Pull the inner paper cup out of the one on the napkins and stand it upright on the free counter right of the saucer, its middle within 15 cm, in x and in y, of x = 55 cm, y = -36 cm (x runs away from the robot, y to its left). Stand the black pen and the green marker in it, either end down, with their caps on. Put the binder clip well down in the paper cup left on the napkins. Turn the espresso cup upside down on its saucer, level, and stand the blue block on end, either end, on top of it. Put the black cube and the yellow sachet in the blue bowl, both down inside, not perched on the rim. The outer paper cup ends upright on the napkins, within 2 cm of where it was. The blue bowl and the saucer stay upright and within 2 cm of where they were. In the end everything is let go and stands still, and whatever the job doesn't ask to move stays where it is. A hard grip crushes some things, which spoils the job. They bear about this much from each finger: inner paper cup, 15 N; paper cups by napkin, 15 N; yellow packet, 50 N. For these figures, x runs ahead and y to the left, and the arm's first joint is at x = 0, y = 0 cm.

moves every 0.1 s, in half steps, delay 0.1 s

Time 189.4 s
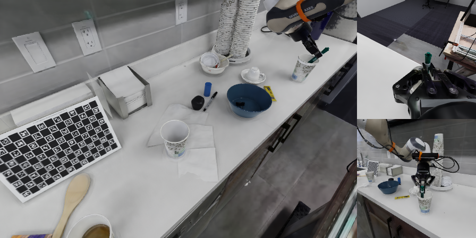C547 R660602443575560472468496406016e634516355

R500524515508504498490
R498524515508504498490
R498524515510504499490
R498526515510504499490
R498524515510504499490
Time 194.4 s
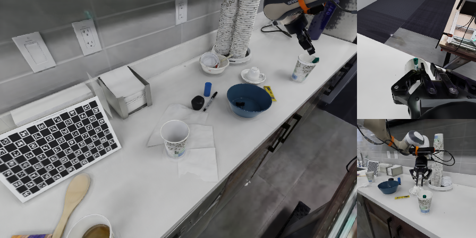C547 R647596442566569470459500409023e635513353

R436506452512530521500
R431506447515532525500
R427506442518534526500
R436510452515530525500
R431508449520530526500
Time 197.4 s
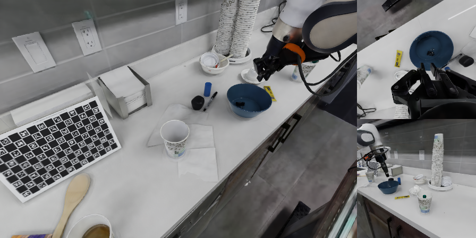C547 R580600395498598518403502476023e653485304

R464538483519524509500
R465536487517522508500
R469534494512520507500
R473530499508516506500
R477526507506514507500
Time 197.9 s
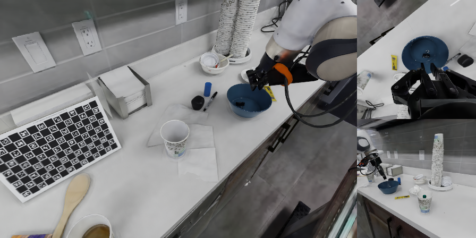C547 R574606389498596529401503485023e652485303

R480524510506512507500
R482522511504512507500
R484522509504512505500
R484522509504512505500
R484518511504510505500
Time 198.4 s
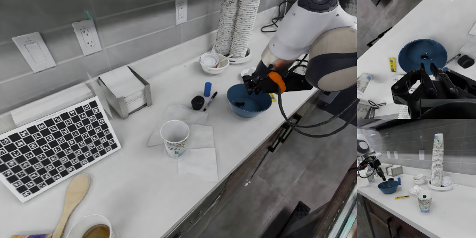C547 R572610388499594533401502489023e650485305

R487514512502510506500
R490510515502508506500
R492506517500508506500
R492504517500508506500
R492504515500508506500
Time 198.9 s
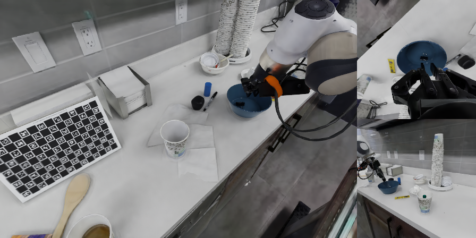C547 R571611387499594534400502490023e649485306

R493504512499506504500
R493504510
R494502508
R493498506
R495498505
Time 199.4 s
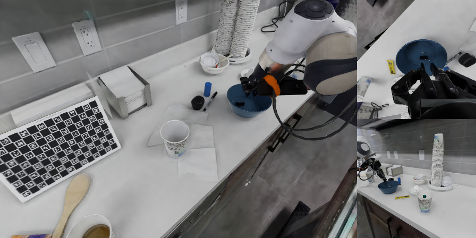C547 R571612389498594534400500493023e648486307

R497498503
hold
hold
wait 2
R501512504499502498506
R500526508499504498506
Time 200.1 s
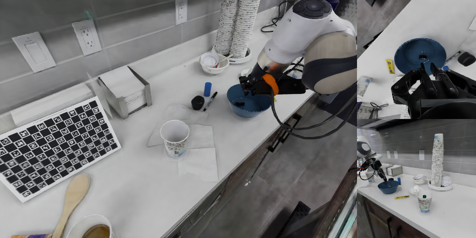C547 R570612389497594534400500493024e647486309

R499540517500506500505
R496552522500508500500
R495556526500508500500
R493552525500506500500
R492544523
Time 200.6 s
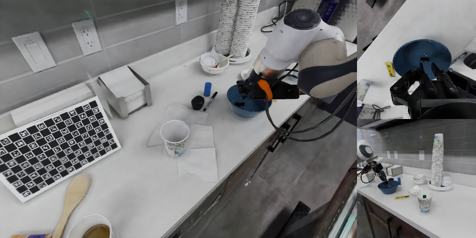C547 R570619391500594534400501497029e644488313

R493536521
R494528516
R496524514
R495520512
R497518511
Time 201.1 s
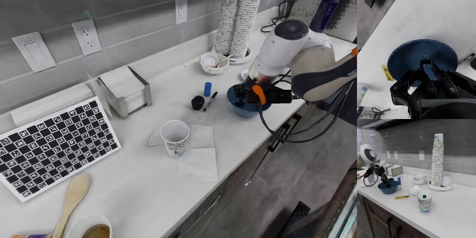C547 R570625394501594534400501498029e640490319

R497518511
R498516509
R498512507
R497508505
R497502505
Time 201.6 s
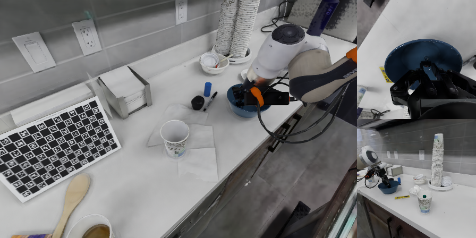C547 R570628395501594534400501499029e639491321

R497500505
R497500503
R499500502
hold
hold
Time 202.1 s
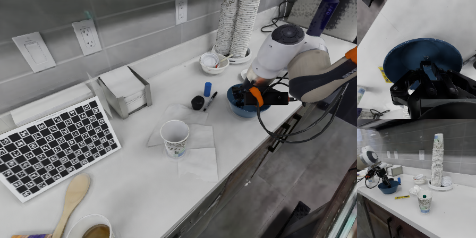C547 R569628395500594534400501498029e639491322

hold
R499500498501502502470
R499500498500502500470
R501500498500500500472
R501500498500500500481
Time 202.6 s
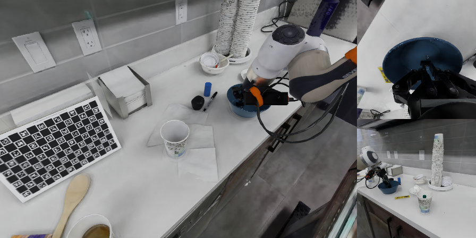C547 R569628396500594534400500499017e639491322

R501500498500500500483
R501500498500500500483
R501500498500500500483
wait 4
R501478496
R499456496
R490422488
R481394478496500499490
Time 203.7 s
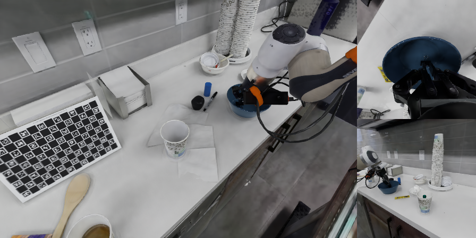C547 R568626396499594534400499499016e639491320

R463384457493500496490
R445386439488498495490
R434412429486498494490
R429440427486496494490
R431462432484498494490
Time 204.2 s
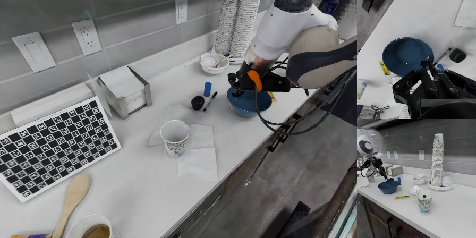C547 R557608387498595531400497500016e643487311

R429478435484498494490
R426486438482498495490
R422490437482498495490
R439496453484500494490
R438494451484500494490
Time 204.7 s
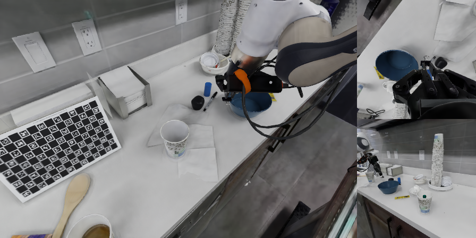C547 R546605377498596526400498498016e641488310

R433490448482502495490
R425486440482502495490
R438488451484502496490
R435486448484502496490
R434482444482504497490
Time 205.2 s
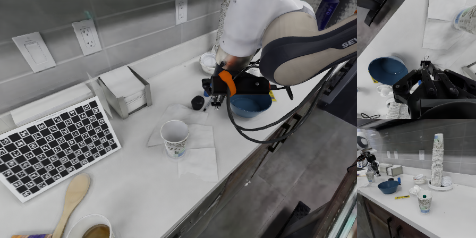C547 R535603369498598521400498497016e636490312

R426478438480504495490
R440480449482502497490
R437480445482502497490
R434478444482502495490
R426474436480502495490
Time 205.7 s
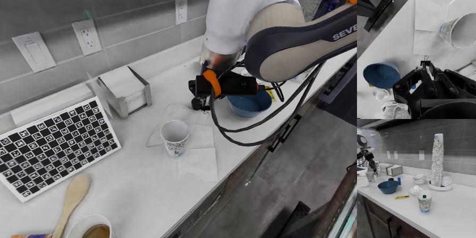C547 R524600361498599516400498498016e631492313

R438478445482502495490
R436478443482502497490
R434476442482502495490
R425472434480502495490
R440478444480502495490
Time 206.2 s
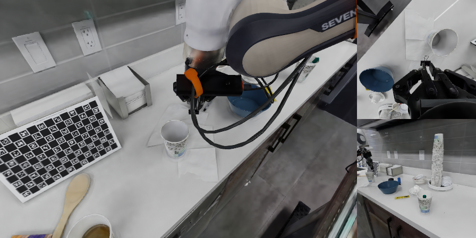C547 R513596352498599511400499498016e625495315

R435480441480502497490
R433482440480502495490
R446486449482502495490
R454496455482500497490
R464506462484500496490
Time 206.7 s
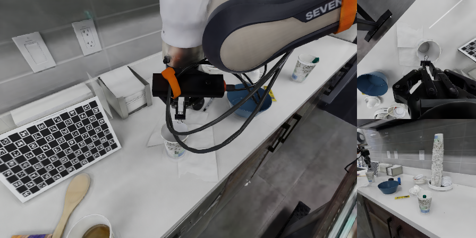C547 R503593344498600507400498499016e619499316

R478520473484500496490
R487530477486502496490
R493546481488502495490
R495558481489502497490
R491568484489500499490
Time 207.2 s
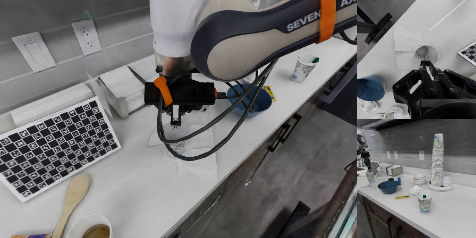C547 R500599342500600504400500499016e615502318

R492570486492500500490
R495562489494500502490
R498552492
R498540494
R500532494
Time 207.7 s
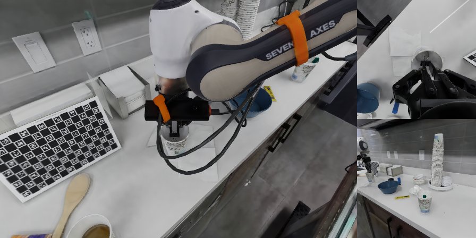C547 R499610341500600501400500499017e611505320

R501526496
R501520496
R501518496
R499518498
R499520498
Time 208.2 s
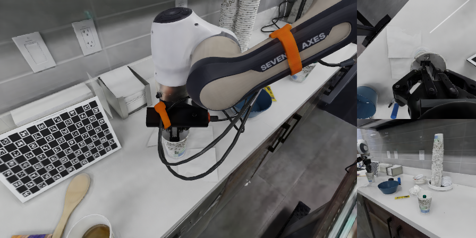C547 R499615341500600501400500499017e610507321

R499520498
R499514496
R501508496
R501502496
hold
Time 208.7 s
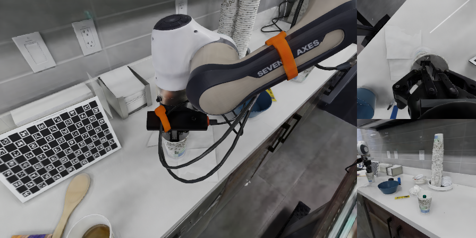C547 R499618341500600501400500499017e609507321

hold
R501500498498500501514
hold
hold
R501500498498500501496
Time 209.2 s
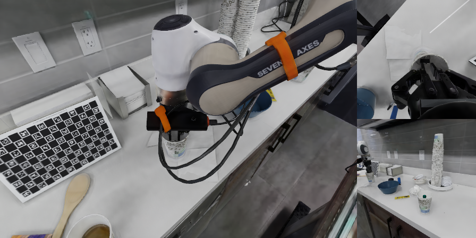C547 R499618341500600501400500499031e609507321

R501498498498500501490
R501498498498500501491
hold
hold
hold
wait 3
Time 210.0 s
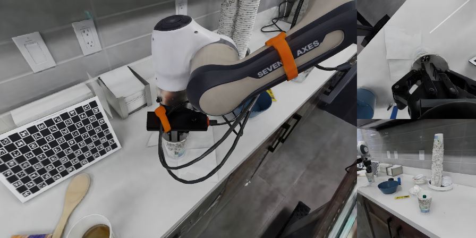C547 R499618340500600500400500499020e609507321

hold
R502478499
R502458499
R504432507
R510412512499494498500
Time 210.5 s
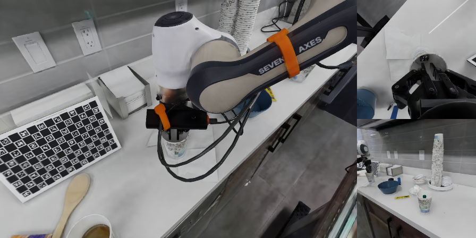C547 R498616340498600500400498500020e610506321

R524414535500486494500
R532420553500478494500
R539444572498472494500
R542466582498468494500
R540482580496468495500
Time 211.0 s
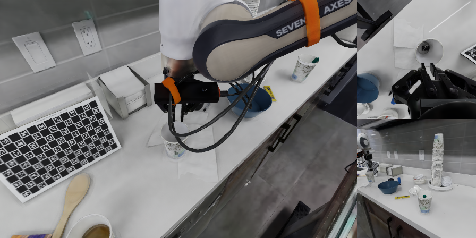C547 R502602349498600501401498490020e616502320

R541492580496466495500
R541494578496464493500
R542494573498464494500
R540496576498464494500
R541496578498464494500
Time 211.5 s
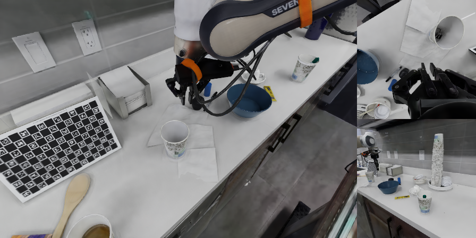C547 R510601366498600501404498470020e619501324

R538496576498466494500
R539506578498466494500
R537514579498466494500
R532520574496468495500
R526536568496472495500
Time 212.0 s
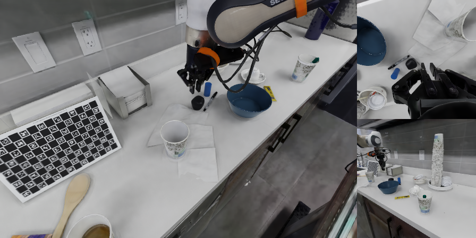C547 R518602381498600501412499452020e622502329

R517546560497476497500
R508548552499478498500
R499544546499482498500
R493532535500486500500
R490528530502488499500
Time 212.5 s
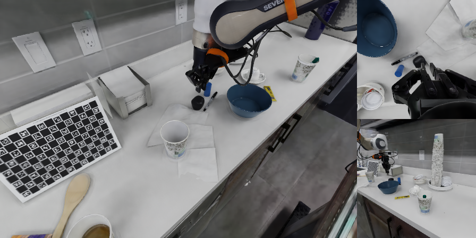C547 R523608389500600499419499442020e622504333

R489524528502490499500
R489524528502492499500
R490524530502492499500
R490524530504492499500
R492524529504492499500
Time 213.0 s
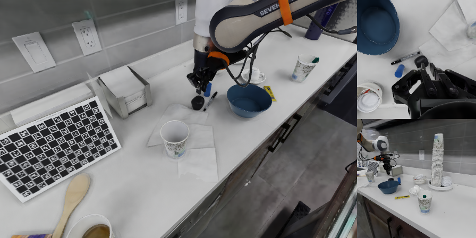C547 R524612392499600498421499438020e622505335

R492524529504492499500
R491520527504492499500
R491516526504494499500
R490510522503494497500
R489508520503496497500
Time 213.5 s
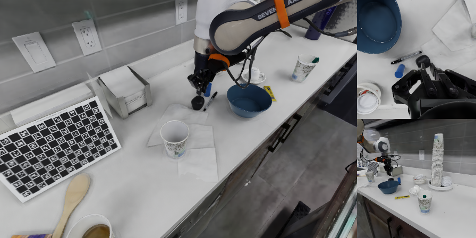C547 R525614393499600498422498437020e621506336

R488506518503496497500
R488506518503496497500
R490506515
R493506510
R495504504
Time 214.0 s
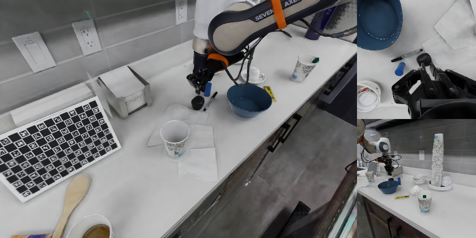C547 R523615395499600500423499436020e621507337

hold
R503496495
R505494495
R505496496
R506498498
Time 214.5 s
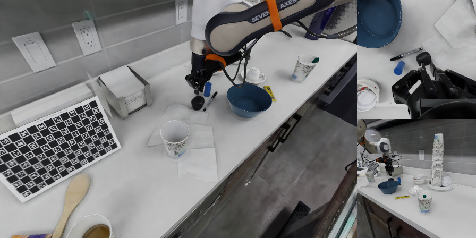C547 R522616396500600499424500435020e619509338

R506498498
R504498499
R504498499
R504498499
R504498499
R504498499
R504498499
R504498499
R504498499
R504498499
R504500499
R504502499
R503502497
R503502497
R502518499501500502540
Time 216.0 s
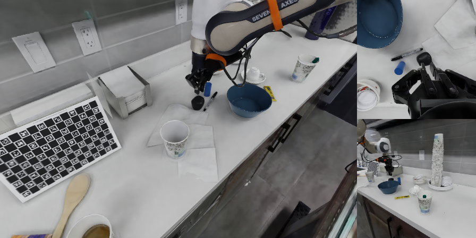C547 R523615396501600499424500435020e620509338

R498534501501500502540
R497550503501500502540
R489560505501500504540
R484558509503500503537
R480556510504500505528
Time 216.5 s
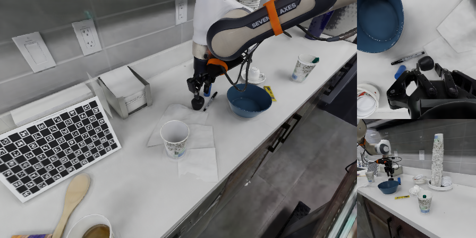C547 R525620395502600498424501436053e619509338

R478550510504500505520
R477544509504500505511
R477538509504500505500
R477530509504500505500
R479530508505500505500
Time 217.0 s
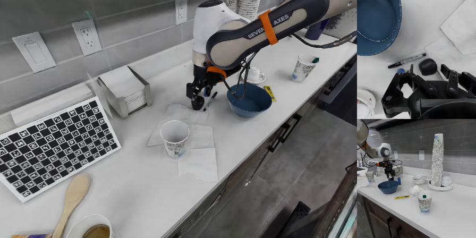C547 R526627395502600498424500435077e618511340

R479530508505500505500
R479532508
R479530506
R479524508
R479520508
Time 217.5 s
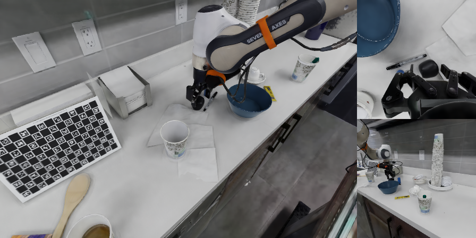C547 R526630395502600498424500435077e617512340

R479516508
R479514508
R479514508
R481514507
R487510506
